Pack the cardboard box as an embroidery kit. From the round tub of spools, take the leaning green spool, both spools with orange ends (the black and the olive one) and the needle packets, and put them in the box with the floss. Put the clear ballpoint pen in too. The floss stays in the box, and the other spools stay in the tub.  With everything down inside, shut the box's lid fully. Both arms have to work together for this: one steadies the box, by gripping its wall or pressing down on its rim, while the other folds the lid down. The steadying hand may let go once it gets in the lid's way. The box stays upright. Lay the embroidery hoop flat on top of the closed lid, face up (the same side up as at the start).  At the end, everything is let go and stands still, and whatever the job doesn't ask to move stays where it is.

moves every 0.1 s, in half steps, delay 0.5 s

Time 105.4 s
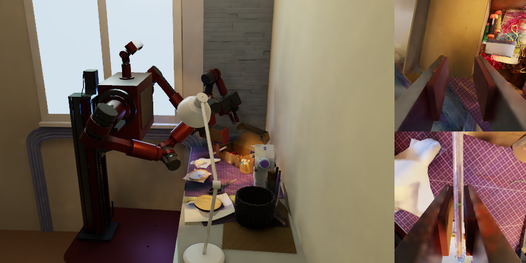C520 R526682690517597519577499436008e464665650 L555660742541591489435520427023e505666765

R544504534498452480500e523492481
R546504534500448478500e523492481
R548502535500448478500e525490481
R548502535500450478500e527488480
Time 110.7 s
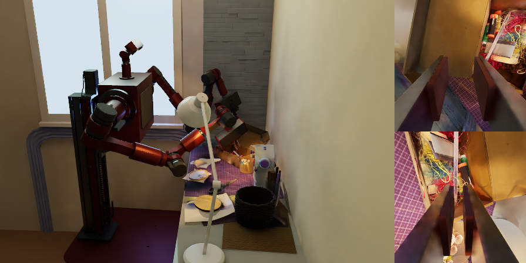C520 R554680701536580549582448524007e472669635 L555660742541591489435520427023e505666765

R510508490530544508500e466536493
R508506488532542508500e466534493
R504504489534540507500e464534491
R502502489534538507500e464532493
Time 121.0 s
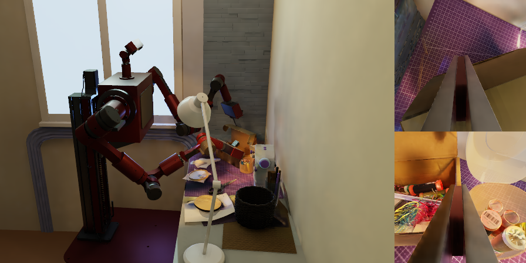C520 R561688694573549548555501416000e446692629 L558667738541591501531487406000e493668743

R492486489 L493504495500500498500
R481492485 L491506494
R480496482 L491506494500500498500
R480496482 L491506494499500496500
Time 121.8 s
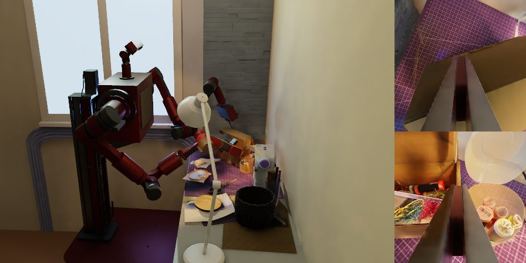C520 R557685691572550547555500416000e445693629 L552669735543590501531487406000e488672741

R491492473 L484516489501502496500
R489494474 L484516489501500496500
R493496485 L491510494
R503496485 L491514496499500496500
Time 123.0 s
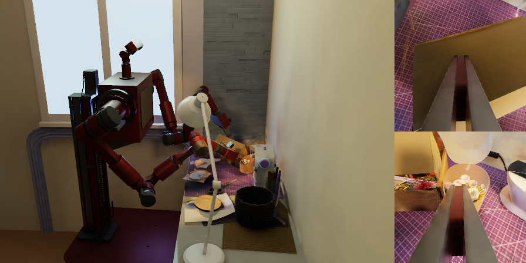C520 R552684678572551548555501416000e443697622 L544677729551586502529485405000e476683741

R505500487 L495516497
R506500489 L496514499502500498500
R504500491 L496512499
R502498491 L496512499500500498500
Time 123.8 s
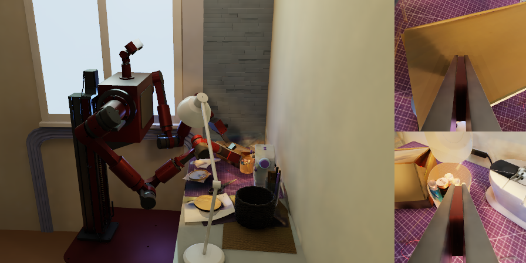C520 R554684672572551548555501416000e445697618 L542684728556583502527484405000e468690745

L498508500
L500508500
L500506498
L500504500500502498500
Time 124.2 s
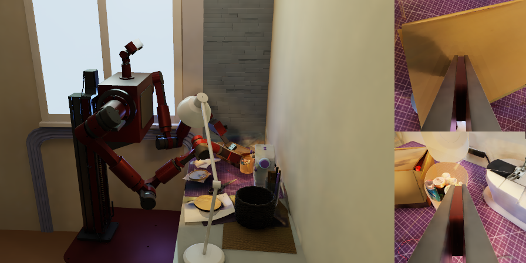C520 R555684672572551547555501416000e445697617 L542685728557582502527484405000e467691746

L500506500
L498506500
L498504500
L500504500
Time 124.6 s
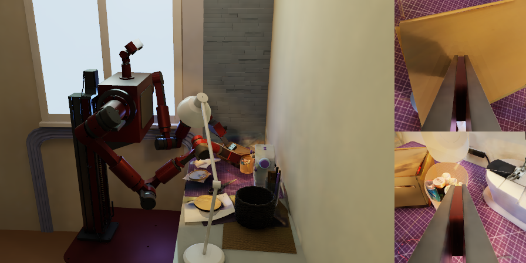C520 R555683672572551548555501416000e445697617 L542687728557582502527484405000e465693747

L500506500500500498500
L500506498
L500506500
L498504500
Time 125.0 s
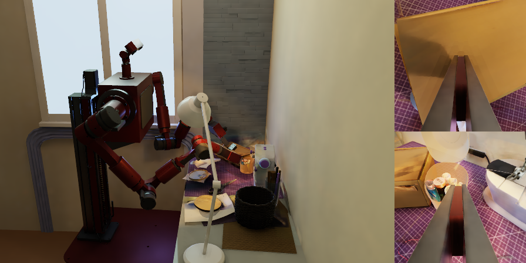C520 R555683672572551548555501416000e445697617 L541688728557582502526484405000e464694748

L498504500
L500504500
hold
hold
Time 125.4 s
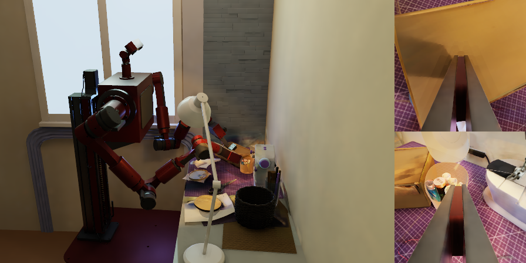C520 R555683672572551548555501416000e445697617 L541689728558581502526484405000e463694748

hold
hold
R494502501498500502500e500500502
R482508500495500507500e501498504
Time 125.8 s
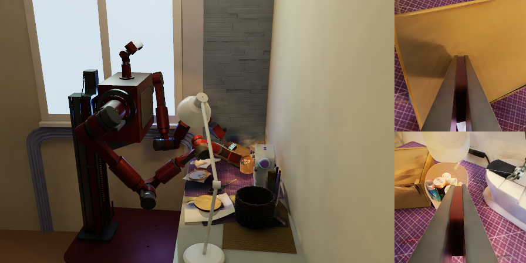C520 R555683672572551548555501416000e445697617 L541689728559581502526483405000e463695749

R463514497490498512500e499498506
R445520493487498517500e500498508
R432522487484500522500e500496512
R423524481483502526500e501496514
R415524474483502528500e501496514
R412520469483504526500e500496512
R410516467483508526500e500496512
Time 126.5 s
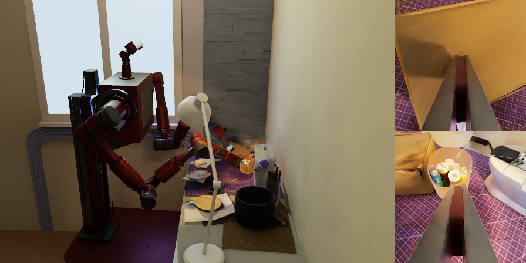C520 R545688670565562543555500417000e445697619 L541689728559581502526483405000e463695749

R418512469486508523500e501496514
R429508473490508520500e500496510
R445506478491506516500e502496508
R467502488496504509500e501498506
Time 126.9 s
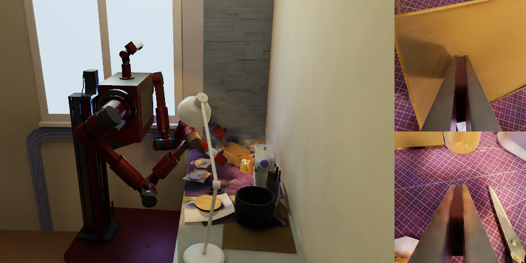C520 R529692664553578534554500416000e445696621 L541689728559581502526483405000e463695749

R489500496e500500502
hold
hold
hold
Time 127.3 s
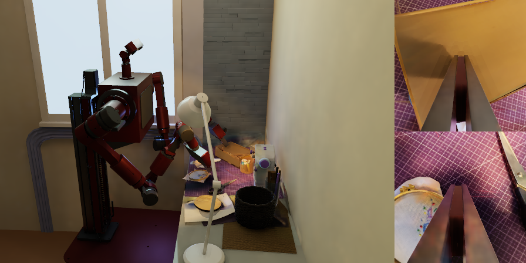C520 R513694658541588524549500413000e445696623 L541689728559581502526483405000e463695749

hold
R498506498500500500524 L502490500
R495514495500498500524 L502478502
R495516495500498500506 L502472502
R495512497 L502480500
R497508496 L507484505500506502500
R498510498 L513484512503510505500
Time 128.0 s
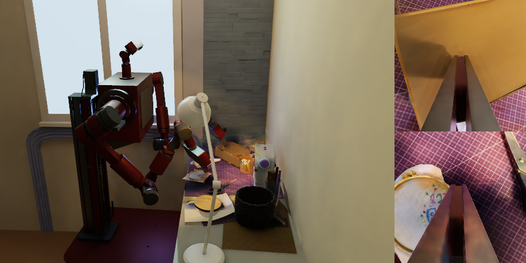C520 R512694658541588523548500412018e444696623 L542688728559581502526483405000e464694748

R498512498 L515480515503510505500
R497512496 L513480514501510504500
R498512498 L513480512501510504500
R498514500 L513480512503510504500
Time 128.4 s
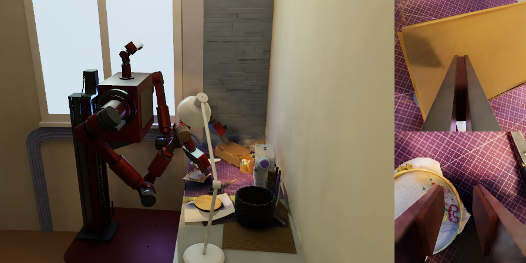C520 R511697657540588523549501413024e442697622 L542684728558581501524484404000e468692747

R498514500 L513480514503510504500
R500514500 L513480512503510504500
R500508500498500500492 L513480512503510505500
R500500500500500500492 L515480513501512506500
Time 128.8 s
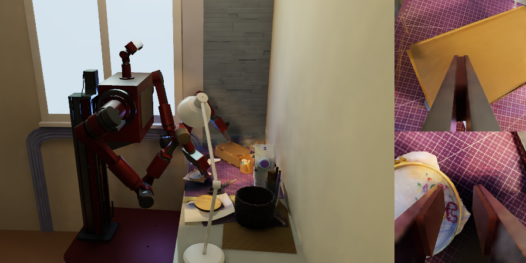C520 R510699657541588523549501413024e440699621 L546679731554584497516487402000e475688748

R500500500500500500487 L515478513501512504500
R500500500500500500488 L513482512503510504500
R500488498500500500493 L510488508503506504500
R500476500500500500495 L507490507500504502500
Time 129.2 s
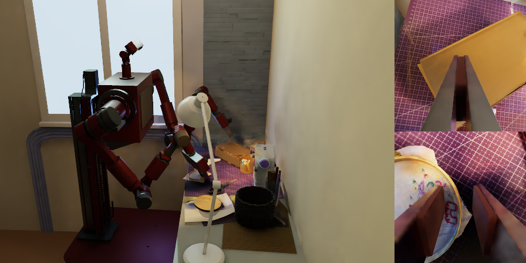C520 R510701657541588523549500413019e438699620 L548676734552586495509489401000e480684749

R502472502 L505490505500506502500
R502472500 L505490505503506504500
R502472500 L507488507502504502500
R502472500 L507488507500504502500
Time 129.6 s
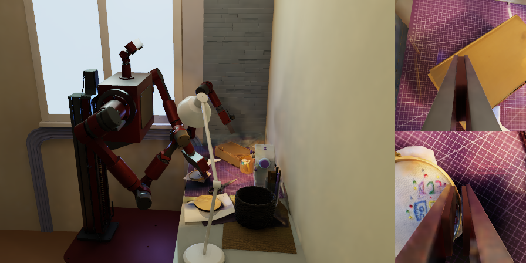C520 R510701657541588523549500413003e439699621 L551672736549587493503491400000e486680750

R500472500 L505490505500506502500
R500474500 L505492505500506502500
R502484502 L505496503
R502486502 L503494504500502502500
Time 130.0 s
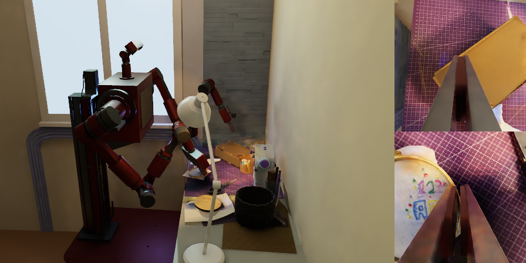C520 R510695657540589523549500413003e444696622 L552670738546588492499492400000e490677751

R500482500 L503492505500504502500
R500480500 L505492505
R500482500 L505494503502504502500
R500486500 L503496504
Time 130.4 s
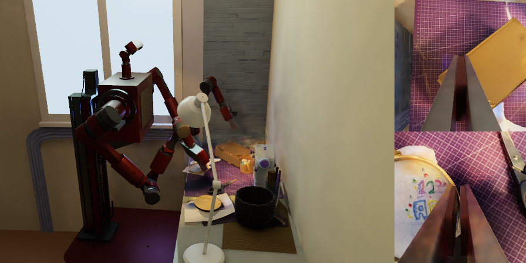C520 R510691657541589523549500413003e447694624 L553668739545589491496492400000e492675751

R500488500 L503496504
R500488500 L503496504500502502500
R500488500 L502496502
R502490500 L502496502500502500500
